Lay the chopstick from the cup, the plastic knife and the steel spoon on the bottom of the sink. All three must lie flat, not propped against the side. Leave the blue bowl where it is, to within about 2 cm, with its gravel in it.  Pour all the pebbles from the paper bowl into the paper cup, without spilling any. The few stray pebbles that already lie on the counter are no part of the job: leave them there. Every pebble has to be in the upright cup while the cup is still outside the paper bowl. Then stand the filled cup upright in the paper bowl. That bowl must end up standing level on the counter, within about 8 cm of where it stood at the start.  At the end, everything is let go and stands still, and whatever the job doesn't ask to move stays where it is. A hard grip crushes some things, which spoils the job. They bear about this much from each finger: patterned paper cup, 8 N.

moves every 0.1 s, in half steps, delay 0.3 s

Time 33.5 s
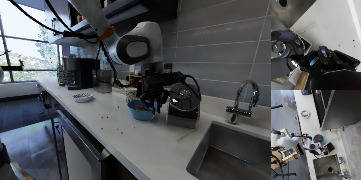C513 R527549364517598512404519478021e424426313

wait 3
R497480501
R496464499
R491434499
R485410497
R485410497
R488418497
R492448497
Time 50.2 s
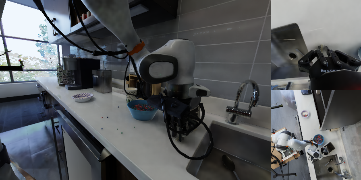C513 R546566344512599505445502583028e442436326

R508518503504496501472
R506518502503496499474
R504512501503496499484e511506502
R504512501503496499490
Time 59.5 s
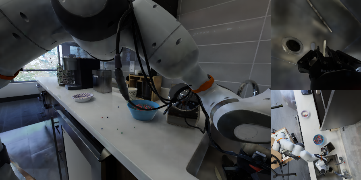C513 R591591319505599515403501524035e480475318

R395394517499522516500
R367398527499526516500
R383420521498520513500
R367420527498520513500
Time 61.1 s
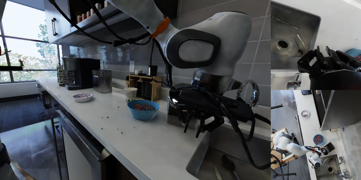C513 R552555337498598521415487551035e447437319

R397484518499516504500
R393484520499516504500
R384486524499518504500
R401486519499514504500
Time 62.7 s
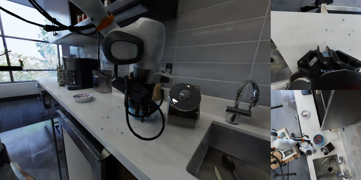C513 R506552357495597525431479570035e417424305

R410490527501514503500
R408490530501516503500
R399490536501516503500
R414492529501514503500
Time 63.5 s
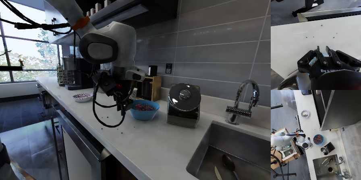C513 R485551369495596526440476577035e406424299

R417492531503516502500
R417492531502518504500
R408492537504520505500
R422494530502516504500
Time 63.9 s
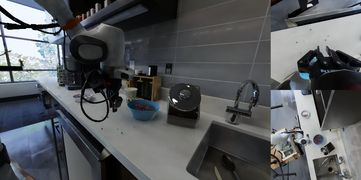C513 R476551375494596527445474579035e401424298

R421494532502516504500
R420494533502516504500
R413494541502518504500
R425496530501516503500
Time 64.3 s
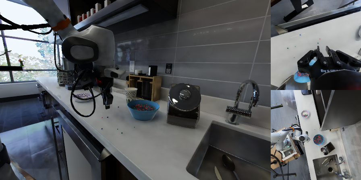C513 R465550383494596529451472583035e397424296

R424496531502516504500
R425496534502518504500
R419496540502518504500
R432496530501516503500
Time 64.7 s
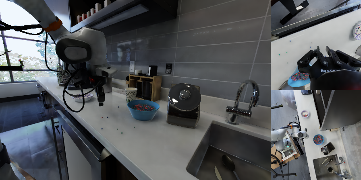C513 R455549391494595530456470585035e395425295

R431498531501516503500
R431498536501518506500
R424498546501518506500
R437498537501516506500
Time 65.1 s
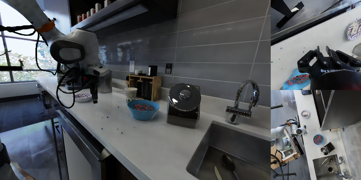C513 R445548398495595532462469587035e394425296

R436500542501516506500
R436502546501518506500
R427502555500518507500
R437504545500516507500
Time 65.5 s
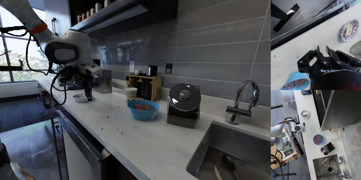C513 R437547404496594533467467589035e393425296

R436506546500516507500
R435506548500516507500
R427506555500518507500
R440506544500516507500
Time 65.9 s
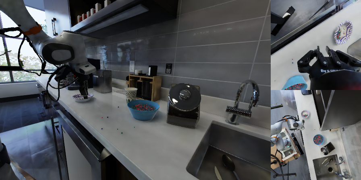C513 R428547412496594535473466590035e393425299

R441508545500516507500
R445510543498516506500
R448512542499514504500
R456512538498512503500
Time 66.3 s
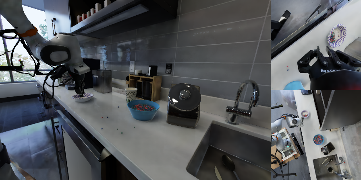C513 R417547420496593537481463591035e394424304

R466512530498512503500
R477514523496512502500
R483516518497510501500
R488516511497508501500
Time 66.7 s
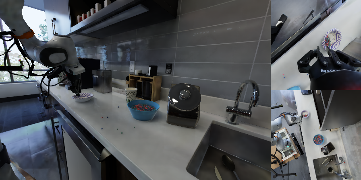C513 R409547426496592538485462591035e395424309

R490516508497508501500
R490514508497508501500
R490514508497508501500
R490514508497506501500
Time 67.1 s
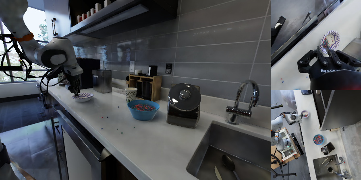C513 R406549430496592538489462592035e396425313

R495512504
R498508499
R502506497
R503504495
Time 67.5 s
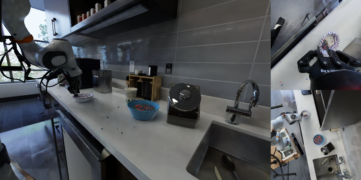C513 R404550432496592538490462592035e397425315

R504504493
R503504492
R503504492
R503504492
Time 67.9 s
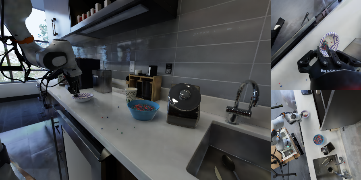C513 R404551432496592538491462592035e398425316

R503504492
R501504491
R500502493
R499502494
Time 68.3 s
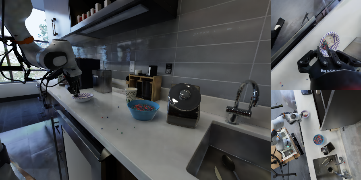C513 R404551432497593538492462592035e398425316

hold
hold
hold
hold
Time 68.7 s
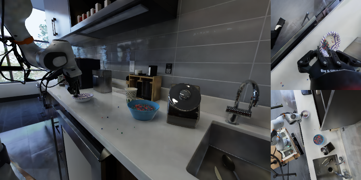C513 R404552431497593537492463592034e398425317

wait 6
R504512508
R506528516
R506530516
R502538523
R498538528504500505500
R495536530504500505500
R493530529506500506500
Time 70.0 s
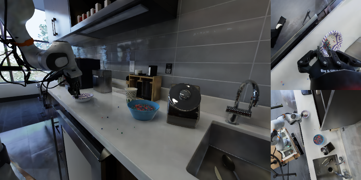C513 R406554431499594535491465593035e400425319

R490524529506502506500
R488522528506500506500
R490520529506500506500
R491518528504500508500
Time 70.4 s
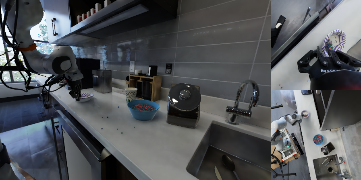C513 R406558432499594535491465593035e404426323

R491518528504500508500
R490518527506500506500
R489514524506500506500
R486512522504500508500
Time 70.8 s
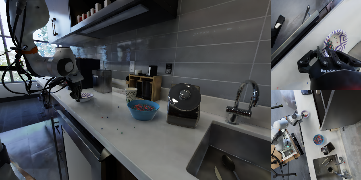C513 R406561433499594535491465593034e408427326

R484508521504500508500
R484504521506500506500
R485504519506498506500
R485504519506498506500
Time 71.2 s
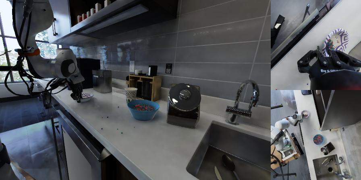C513 R407562434499594535492465593034e410427328

R487506516504498505500
R492506512
R496504507
hold
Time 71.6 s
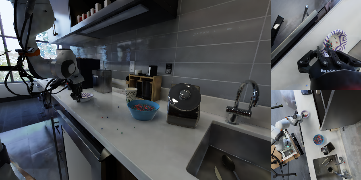C513 R405562436498593537492463593034e411428329

hold
hold
R504498498
R504498498
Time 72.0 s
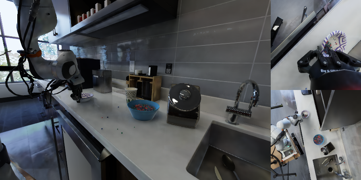C513 R405563437496593537493463592034e412428330

R504498498
R502498497
R502498497
R502498497
R502498497
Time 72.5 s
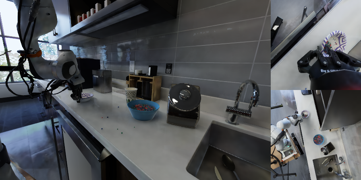C513 R405563437496593537492463592034e412428330

R502498497500502500466
R502498497500502500466
R502498497500502500469
R502498497500502500479
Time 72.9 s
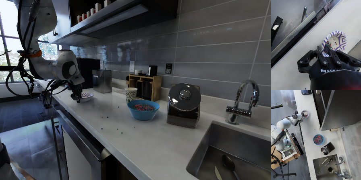C513 R405563437496593537492463592032e412428330

R502498497500500500487
R501500496498500499488
R499500497498500499488
hold
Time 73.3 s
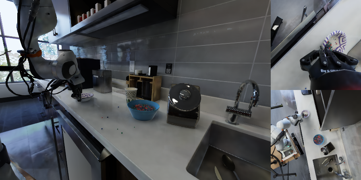C513 R405562437496593538492462592013e412428330

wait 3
R498474499
R498450499
R500426500
R504412501
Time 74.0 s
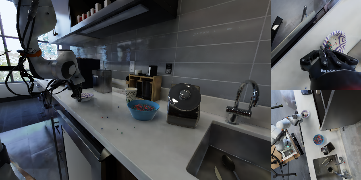C513 R405562437496593537493463592013e410428328

R506432502
R505456503
R501480503
R498494503
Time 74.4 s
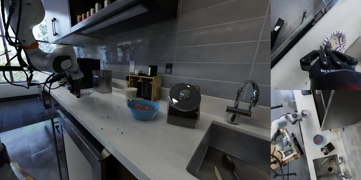C513 R405552436497593537493463593013e403426322

R497500505
R497502505
R497500505
R497500505
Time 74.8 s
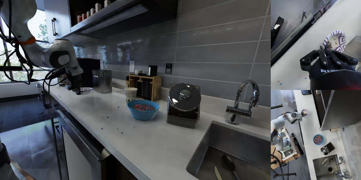C513 R405550436498593537492463593013e399425319

R496500507
R496500507
R497500505
R498502503
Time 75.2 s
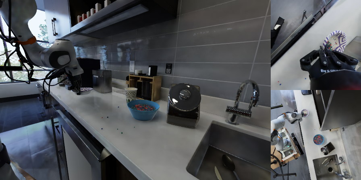C513 R405550436498593537492463593013e399425319

hold
hold
hold
hold
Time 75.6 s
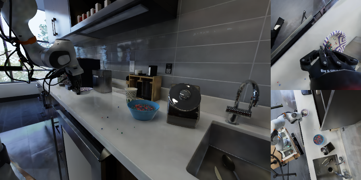C513 R405550436497593537492463593013e400425319

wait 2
R517480497499500497490
R532462492498500496490
R554450483496500492490
R571440475495500489490
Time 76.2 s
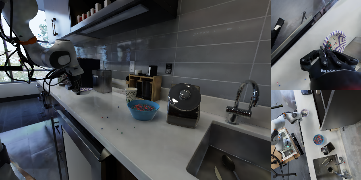C513 R405550436496593537492463593013e400425319

R579440468493500488490
R584444464493498488490
R586448464493498488490
R589452463493500488490
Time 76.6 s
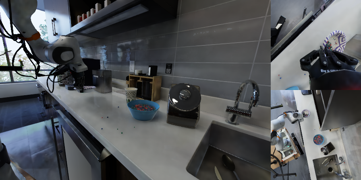C513 R414544435498594534491466594013e397425315

R566466469494500491490
R569470469493500488490
R577470467492500487490
R591466464490500486490
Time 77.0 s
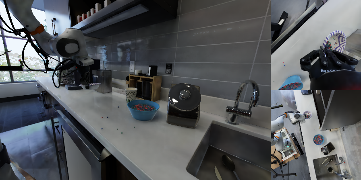C513 R424538432501595532489468594013e395425311

R575472470493500488490
R578472470493500488490
R580472467492500487490
R592470463490500486490
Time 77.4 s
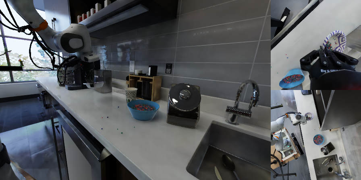C513 R434533429504595530488471595013e394425309

R573474469491500489490
R576474469491500489490
R579474468489500488490
R591470464490500486490
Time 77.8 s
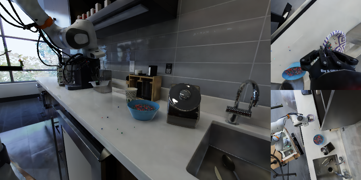C513 R446529426507596527486474596013e394424308

R573476469491500489490
R576476469491500489490
R581478468491498489490
R593474465489498488490
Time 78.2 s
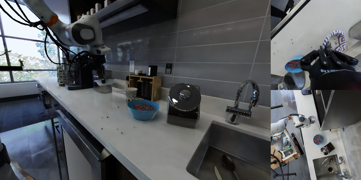C513 R456525423510596525485477596012e395424308

R574482472491500489490
R577484474489500491490
R580486477489500491490
R594484474488500489490
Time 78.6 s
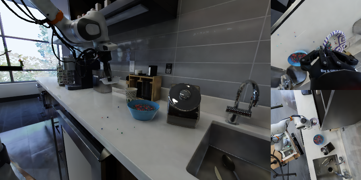C513 R466521419514597522484480597012e396424308

R576490479491500492490
R581490479491500492490
R586492478489498491490
R598490476488498489490
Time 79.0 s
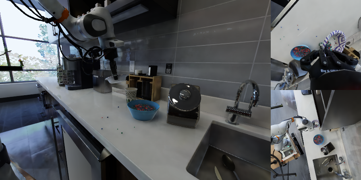C513 R477519416518597519483484597012e398424310

R577494482491500492490
R580496481490500493490
R585500480489498491490
R596498478488498489490
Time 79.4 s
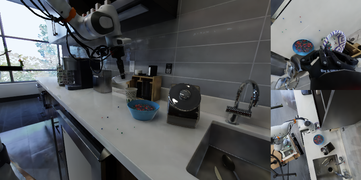C513 R488517413521596517482487598012e402424312

R579500483491500492490
R574506487492500494490
R565510488492498494490
R564510487491498492490
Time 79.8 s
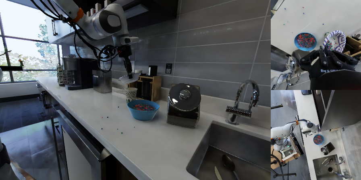C513 R499516410524596514481491598012e407424314

R559510487493500493490
R553508489493500493490
R546506492494500494490
R538508494494500494490
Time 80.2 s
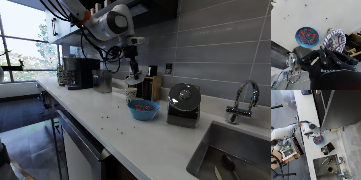C513 R506517409525596512481493598012e412425315

R532512495494500494490
R528514494494500494490
R528516494497500493490
R527516496497500493490
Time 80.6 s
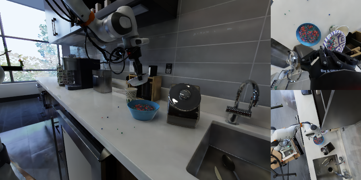C513 R511519408526596510480495598012e415425317

R524512497497500493490
R522506500499500494490
R519502501500502493490
R519500501500502493490
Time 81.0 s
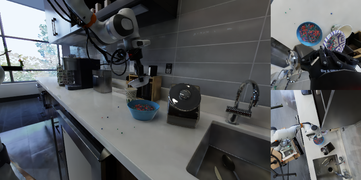C513 R512521407526596508480497598012e417425317

R517500499500502493490
R517502499500502493490
R514502500
R508504503
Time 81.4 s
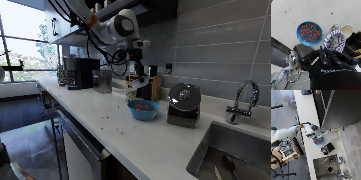C513 R513521407527596508479498598012e417426318

R501502503
hold
hold
hold
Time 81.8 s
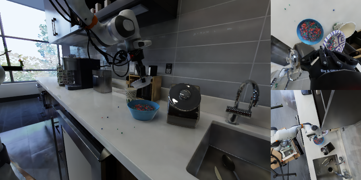C513 R515521407529595508480498598012e418426318

hold
hold
hold
hold
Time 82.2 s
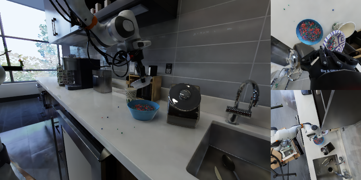C513 R515521407529595508480498598012e418426318

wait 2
R491486503491500489490
R482474509483500479490
R471468514474500471490
R465466517468500465490
R463468516468502465490
R468470515468504465490
R473476511472504470490
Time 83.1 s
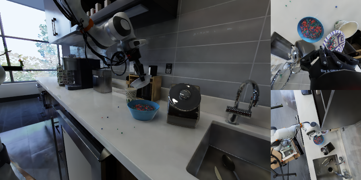C513 R513519409540592500480509598012e417426319

R480480513474504473490
R484488513477504480490
R487494516481502482490
R490498515483502486490
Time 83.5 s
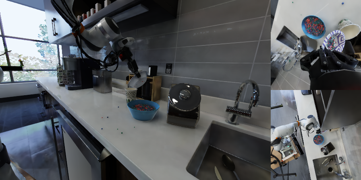C513 R508514412557581487483527595012e414426320

R490500515484502487490
R491500513485504490490
R489500512487504491490
R491500511488502492490
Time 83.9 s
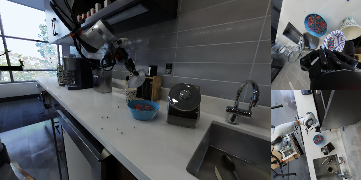C513 R506512413566573480487537592012e415426322

R491500511490502493490
R492502509489502495490
R492502509489502495490
R492502509489502495490
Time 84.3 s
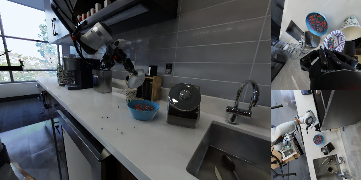C513 R504512415570567476490542590012e417427325

R492502509489502495490
R490502508490502493490
R490502508490504493490
R490502508492504494490
